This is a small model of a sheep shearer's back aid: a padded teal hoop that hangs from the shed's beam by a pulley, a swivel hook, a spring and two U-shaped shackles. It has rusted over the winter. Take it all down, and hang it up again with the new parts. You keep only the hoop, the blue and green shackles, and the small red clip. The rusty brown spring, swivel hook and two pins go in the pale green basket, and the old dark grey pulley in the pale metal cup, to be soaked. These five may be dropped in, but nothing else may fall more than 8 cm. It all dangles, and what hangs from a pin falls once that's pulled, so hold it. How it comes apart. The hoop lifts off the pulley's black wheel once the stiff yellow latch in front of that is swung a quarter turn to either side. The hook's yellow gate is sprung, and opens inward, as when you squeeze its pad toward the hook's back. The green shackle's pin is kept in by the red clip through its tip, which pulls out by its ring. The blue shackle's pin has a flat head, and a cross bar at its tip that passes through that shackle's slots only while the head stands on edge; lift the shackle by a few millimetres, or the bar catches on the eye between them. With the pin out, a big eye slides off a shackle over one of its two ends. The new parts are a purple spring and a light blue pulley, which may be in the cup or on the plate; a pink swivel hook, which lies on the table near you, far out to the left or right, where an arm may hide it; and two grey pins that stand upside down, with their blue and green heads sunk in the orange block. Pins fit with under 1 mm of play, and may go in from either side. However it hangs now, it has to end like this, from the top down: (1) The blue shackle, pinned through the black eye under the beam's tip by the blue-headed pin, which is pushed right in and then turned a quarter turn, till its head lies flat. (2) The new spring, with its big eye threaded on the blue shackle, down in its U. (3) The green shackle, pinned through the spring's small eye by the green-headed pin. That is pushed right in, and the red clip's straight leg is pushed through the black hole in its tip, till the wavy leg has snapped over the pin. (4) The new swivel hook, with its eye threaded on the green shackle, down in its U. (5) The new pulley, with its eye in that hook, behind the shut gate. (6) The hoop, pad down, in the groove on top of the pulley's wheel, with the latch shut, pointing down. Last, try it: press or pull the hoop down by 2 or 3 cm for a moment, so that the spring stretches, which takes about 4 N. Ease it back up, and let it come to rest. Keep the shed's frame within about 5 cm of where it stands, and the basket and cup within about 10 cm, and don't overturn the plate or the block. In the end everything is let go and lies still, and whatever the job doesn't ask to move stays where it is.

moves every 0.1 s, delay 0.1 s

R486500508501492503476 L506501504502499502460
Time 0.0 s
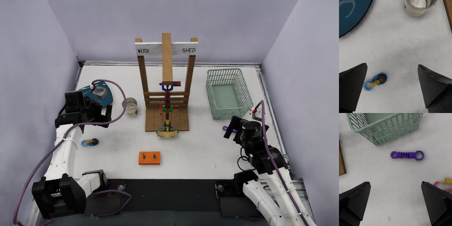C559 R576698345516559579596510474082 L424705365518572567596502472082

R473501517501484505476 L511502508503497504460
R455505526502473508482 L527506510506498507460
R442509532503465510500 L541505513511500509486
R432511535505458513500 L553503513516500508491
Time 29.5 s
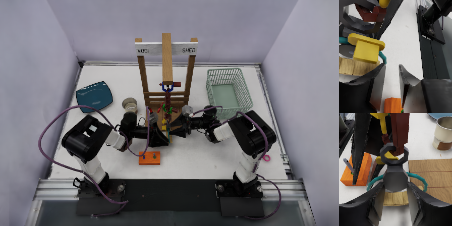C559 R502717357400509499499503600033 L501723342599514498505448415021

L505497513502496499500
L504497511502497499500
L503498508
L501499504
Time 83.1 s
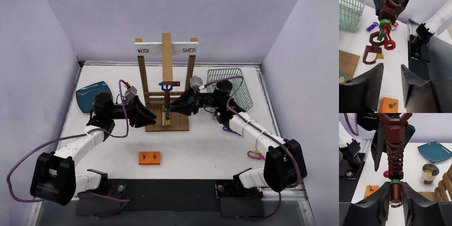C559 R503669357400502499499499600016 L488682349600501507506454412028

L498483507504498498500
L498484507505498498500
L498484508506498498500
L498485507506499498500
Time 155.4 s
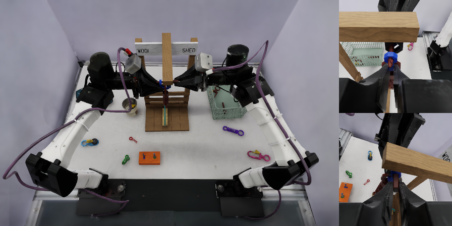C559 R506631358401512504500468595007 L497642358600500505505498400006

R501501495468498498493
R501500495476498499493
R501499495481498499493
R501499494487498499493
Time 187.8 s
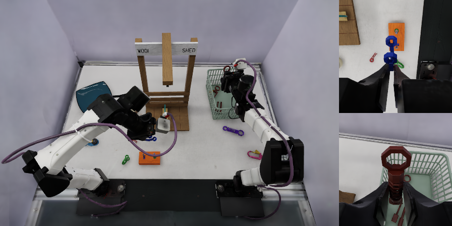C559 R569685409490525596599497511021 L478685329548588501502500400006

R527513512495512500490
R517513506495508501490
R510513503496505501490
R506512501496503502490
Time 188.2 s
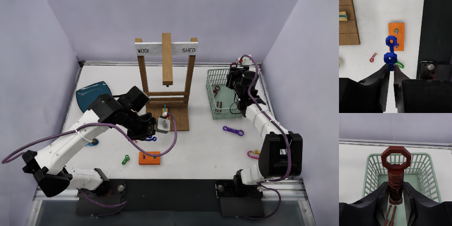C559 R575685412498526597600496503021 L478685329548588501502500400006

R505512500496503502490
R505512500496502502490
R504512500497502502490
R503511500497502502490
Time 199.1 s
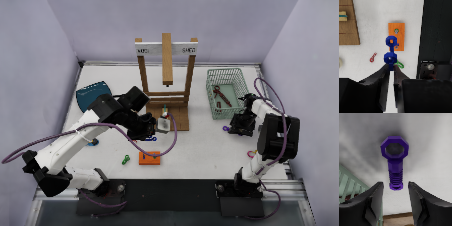C559 R583737365497600497469496405039 L478685329548588501502500400006

R498512497499499501500
R498510497
R498509497
R498507497
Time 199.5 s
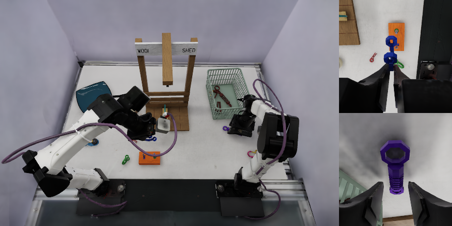C559 R583739365497600496469496405039 L478685329548588501502500400006

R499506497
R498505497
R498506497
R498505497
R499504497
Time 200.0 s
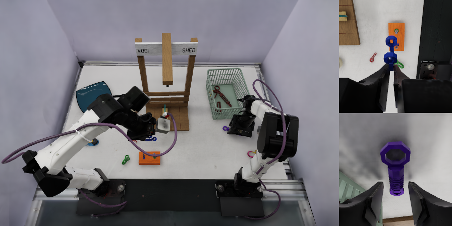C559 R583740365497600496469496405039 L478685329548588501502500400006

R499502498
hold
hold
hold
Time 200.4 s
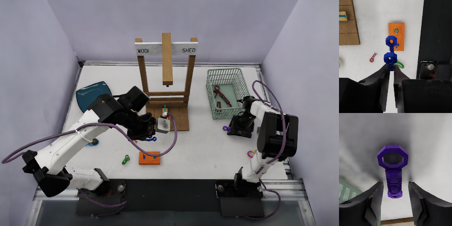C559 R582740364497600496469495405039 L478685329548588501502500400006

hold
hold
R499499500500500500460 L500503498500492500495
R499499500500500500460 L501507497500485501495
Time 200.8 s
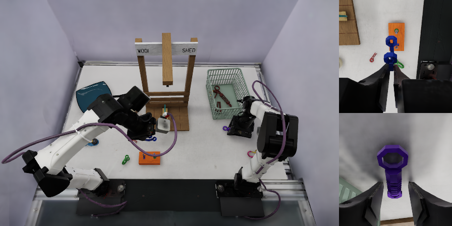C559 R582740364497600496470495405027 L478685329548588501503500400006

R500500500500500500473 L502513491500479501495
R500500500500500500480 L505514487501476500495
R500499499500500500480 L509510488502477498495
R500499498499500500480 L512505492503478497495
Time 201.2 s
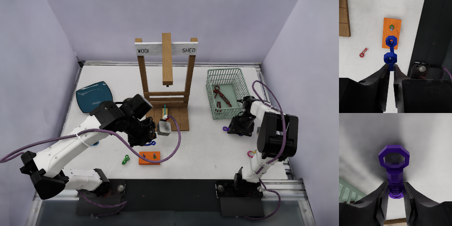C559 R582740364497600496470495405021 L477691323543590506520497402006

R499496498 L514502498503481497495
R499492498 L514501500503485497495
R497485498500497501490 L513498503503489497495
R495478497500495501490 L512496505503493497495
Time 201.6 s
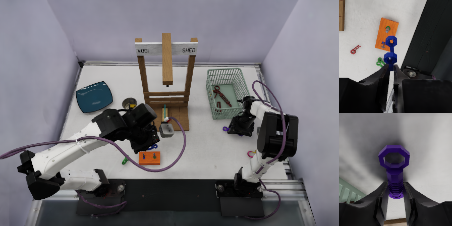C559 R582740364497600495470494405021 L479692322541590513534498406006

R488470497502489503490 L511496506503496497495
R482461499505484504490 L511495506503498497495
R471457497509475505490 L510494505503499497495
R464456493510469507490 L509493505504499497495
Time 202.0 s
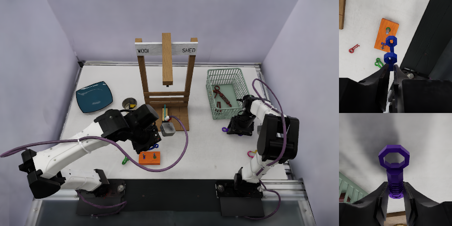C559 R578734362495600495482494402021 L480693322540591513537497407006

R455459488512462508490 L509492505504499497495
R450461485513457510490 L509492504504499496495
R448463484516454511490 L509492504504500496495
R447464482517453512490 L508492504504500496495
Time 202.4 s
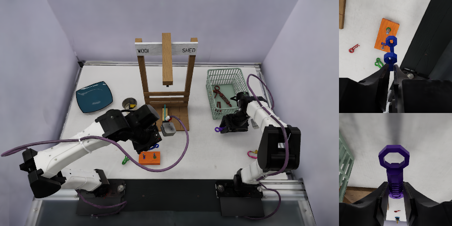C559 R565724359487599503521506402021 L481693322540590514537498407006

R448467480518452513490 L506493504503500497495
R449470478518452513490 L504495503
R450474477519452514490 L502497501
R451476477520452515490
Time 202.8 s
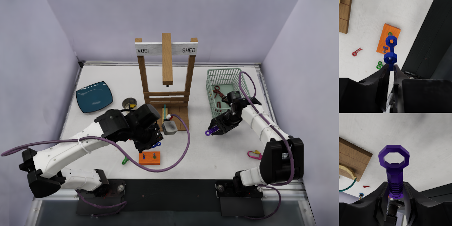C559 R550716352473596509560524424021 L483691323543589517537500407006

R451477478521453517490
R451477479522453519490
R451478480523453520490
R452477479523454522490
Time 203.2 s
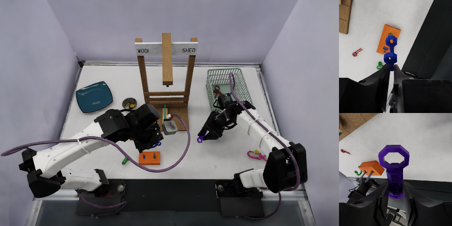C559 R536712345456590506582543462021 L483691323543589517537500407006

R453476479525454523490
R453473478526455525490
R455471477527456527490
R455469476528456528490
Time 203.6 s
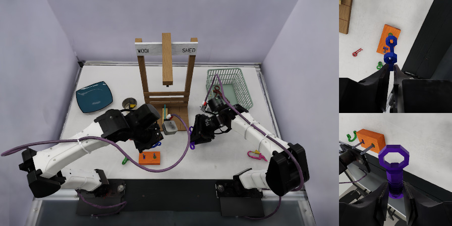C559 R524709337440580499579560507021 L483691323543589517537500407006

R458468475528458530490
R459466474529458530490
R463467474527461530490
R466467475526464529490
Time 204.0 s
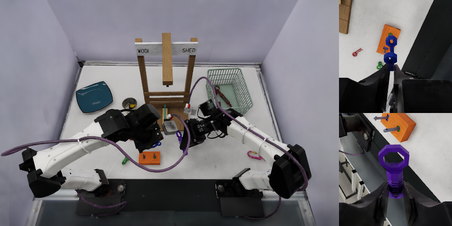C559 R513703329426566487554569547021 L483691323543589517537500407006

R472470479522470526490
R477472481519474524490
R482476486515481520490
R486479489512485517490
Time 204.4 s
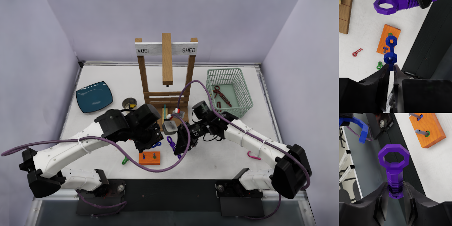C559 R506699323421556477528568568021 L483691323543589517537500407006

R490482493509490513490
R492484496507493511490
R494485498505495509490
R494485498504495509490
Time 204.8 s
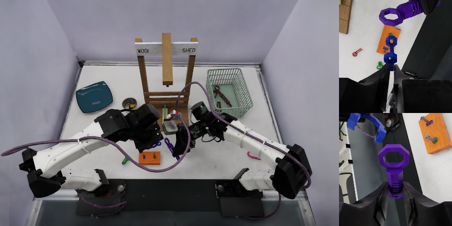C559 R505698322419554475522566572021 L483691323543589517537500407006

R495486498504496508490
R495486498504496508490
R495487499504497507490
R496490499503497505490
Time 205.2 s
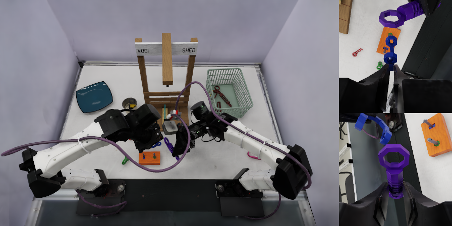C559 R504696322417550475517565574021 L483691323543589517537500407006

R498495499501498503490
R499498500
hold
hold
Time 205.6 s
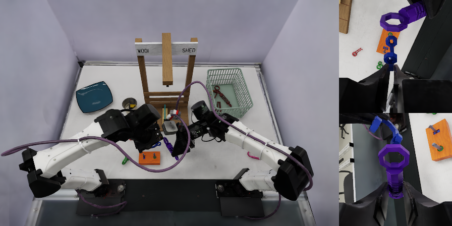C559 R504694321416548473513565575021 L483691323543589517537500407006

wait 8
L502499500
L504498500
L506497500
L508496500
L508496500
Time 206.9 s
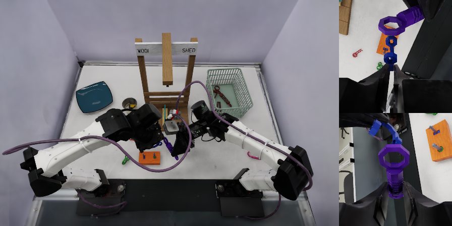C559 R503694321416548473513565575021 L484690323543589517536500407006

L506497500
L504498501
L503498502
L504497503
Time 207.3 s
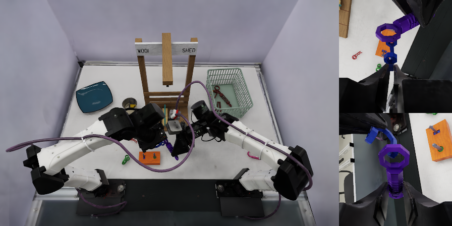C559 R503694321417548473513565575021 L486689323543589516536499407006

L506496503
L506496504
L506496504
L506496505
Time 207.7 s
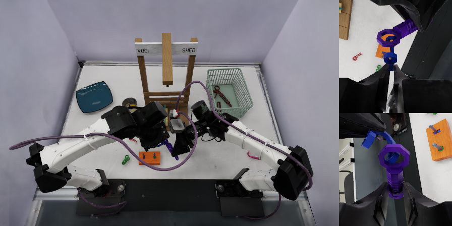C559 R504694321417548473513565575021 L488688324543589516536499407006

L508495505
L508494505
L507494504
L506494505
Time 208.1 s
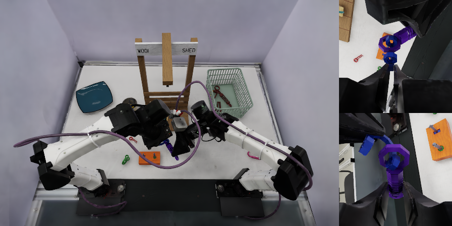C559 R504694321417548473513565575021 L491686325544589516536499407006

L505494504
L504495504
L502497503
L501498503
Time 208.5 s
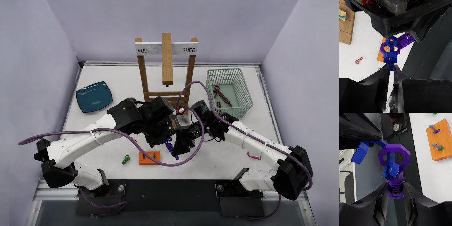C559 R504694321417548473513565575021 L493684326544588516536499407006

L499499502
L499500502
L498500502
L498501502
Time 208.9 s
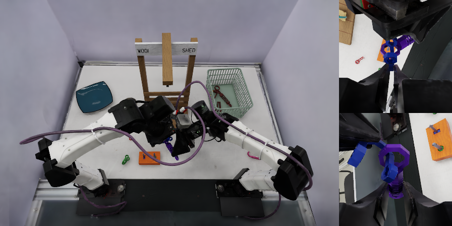C559 R504694321417548473514565575021 L494684326543589516536499407006

L499501502
L499500502
hold
hold
hold
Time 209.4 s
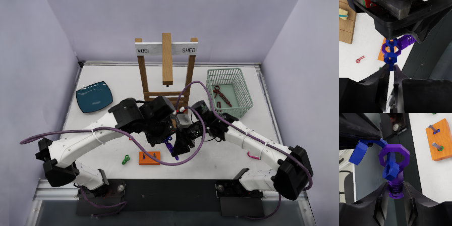C559 R504694321417548473514565575021 L493684326543589517537500407006

hold
hold
R500500500500501500518
R500500500500500500518
R500500500500500500517
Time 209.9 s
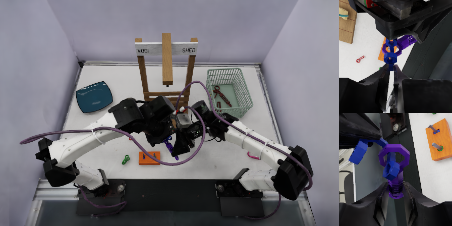C559 R504694321417549473514565575036 L493684326543589517537500407006

hold
hold
hold
hold
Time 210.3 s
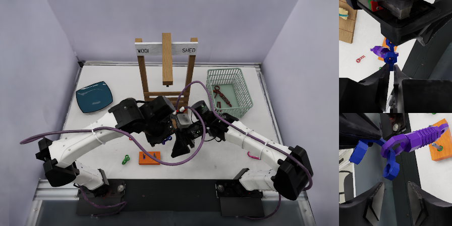C559 R504694321417549473514565575038 L493684326542589517537500407006

hold
hold
hold
R500500499
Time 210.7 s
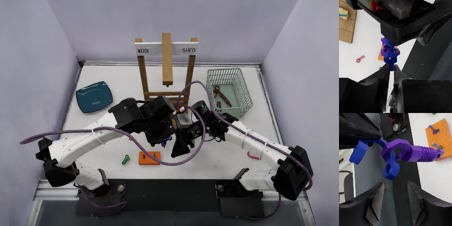C559 R504694321417549473514565575038 L493684326542589517537500407006

R503500499
R505500498499499499500
R510496501500499500500 L501499499500501499495
R514492502501499501500 L502498499500501498495
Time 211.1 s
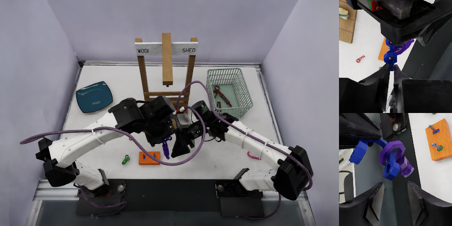C559 R504694321417549473514565575038 L493684326542589517537500407006

R514491508503498504500 L503492501500502493495
R513491510503497506500 L504487503499503489495
R506495510506495510500 L504475507500505481495
R500500512507494512500 L504465511501506475495
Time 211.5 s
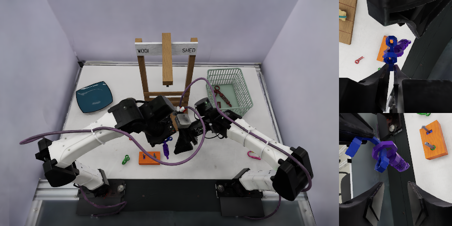C559 R507693326415548476513562577038 L494682326547587515536496407006

R491511512510493515500 L502453515503506468495
R484523513511492517500 L502447516504507464495
R480534510513491518500 L501442517506508462495
R476536509516491519500 L501441517507509461495
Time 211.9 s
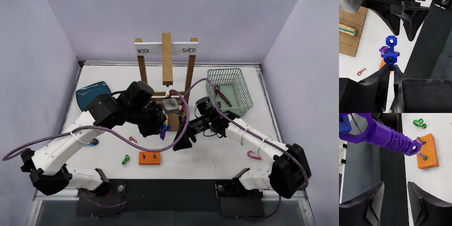C559 R504698330411540476503556583038 L492668333570569518535489407006

R476532507520491520500 L499441516509510462495
R476528506523492521500 L498440515510511463495
R478524503525493521500 L494439513513511466495
R480523503526495521500 L491438512516511468495
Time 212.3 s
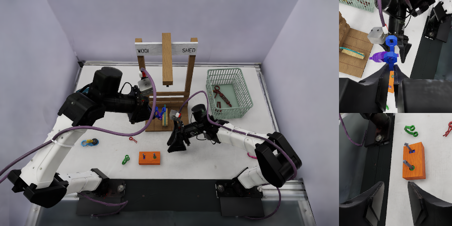C559 R498710332407531478492542590038 L488651340589540523531485406006

R484522501527497520500 L489444508516511472495
R487520501528499520500 L487449506516510475495
R491518501527501517500 L488459504514510481495
R493515502525503516500 L488467504513508485495
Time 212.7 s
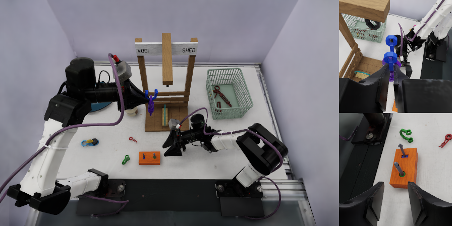C559 R494720331405521479484523596038 L483635345596514524525492404006

R496511502522504513500 L491478502510507490495
R498508501518504511500 L493486502507506493495
R500504500514504508500 L496493499505505496495
R501502499511503506500 L498498499503503498495
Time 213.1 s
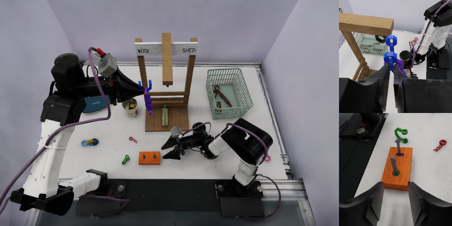C559 R494725331402515484485507599038 L481629346598504521521498402006

R502501499508503504500 L499502500
R503502499505502502500 L498504500
R503504498503502501500 L498504501
R503505497 L498504501
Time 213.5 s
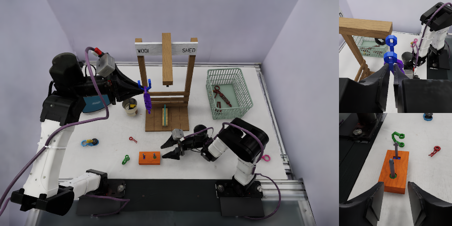C559 R493723331402512486486500599038 L481628346598504520520499402006

R504506497 L499504501
R504506496 L499503501
R503505497
R502503498
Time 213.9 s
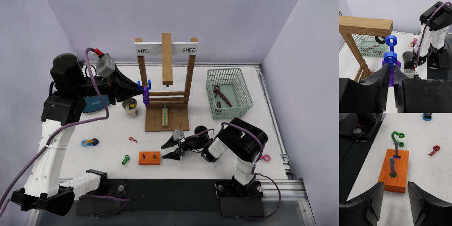C559 R494725330402512487487500599038 L481629346598503519519499402006

hold
hold
hold
hold
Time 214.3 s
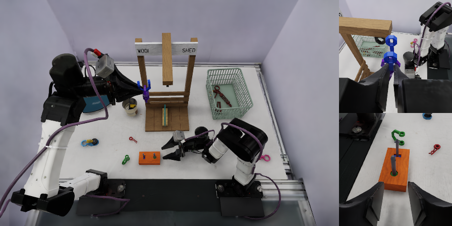C559 R494725330402512487487499599038 L481629346598503519519500402006

hold
hold
hold
hold
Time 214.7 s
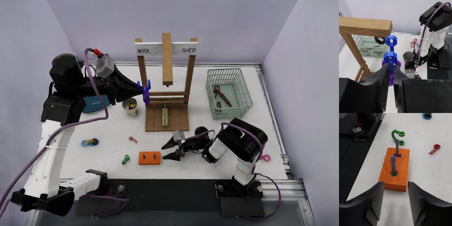C559 R494725330402512488487499599038 L481629346598503519519500402006

hold
hold
hold
R499500500500500500488
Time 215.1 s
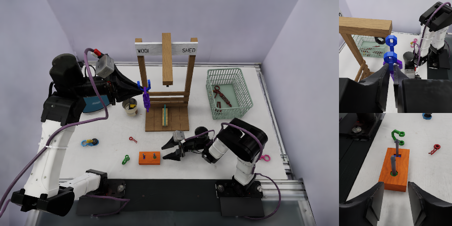C559 R494725330402512488487499599038 L481629346598503519519500402006

R498501500500500500488
R494501499500501500491
R490502498
R483501497
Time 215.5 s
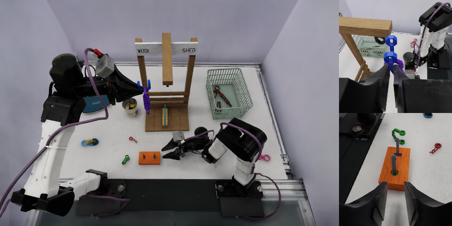C559 R494726329402513487487500599026 L481629346598503519519500402006

R478499498
R476497501501501501500
R475493505
R480492506
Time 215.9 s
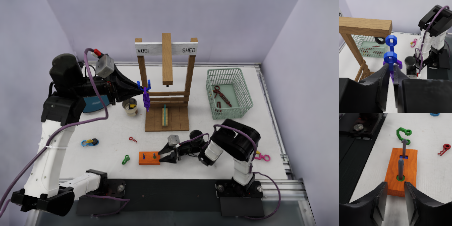C559 R488728326402514486485499599026 L481629346598503519519500402006

R485495506
R490497504
R493497505
R494496505
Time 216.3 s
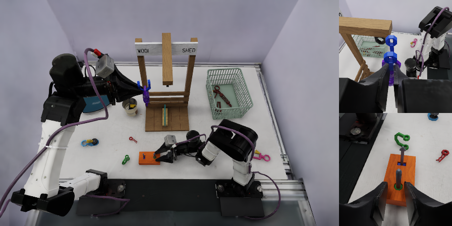C559 R486728327402514487486498599026 L481629346598503519519500402006

R494495505
R494495505
R494495504
R495496504
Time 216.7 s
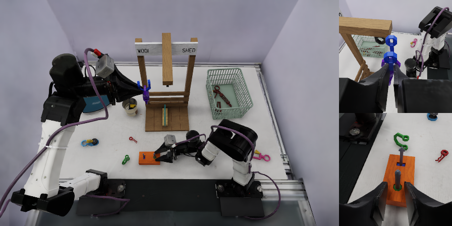C559 R485727327402513487487497599026 L481629346598503519519500402006

R498499502
hold
hold
hold
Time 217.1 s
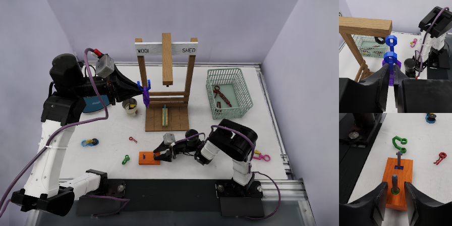C559 R484726328402513487487499599026 L481629346598503519519499402006

hold
hold
R500499500500499500474
R500500500500499500474
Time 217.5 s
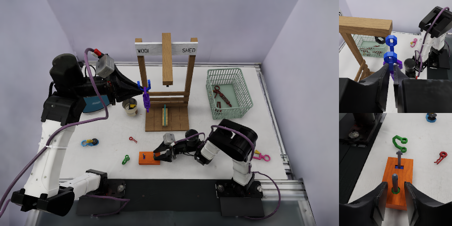C559 R484727328402513487487499599017 L481629346598503519519499402006

R500499500500500501483
R500499500500500501493
R500499500500500501493
R500499500501500501493
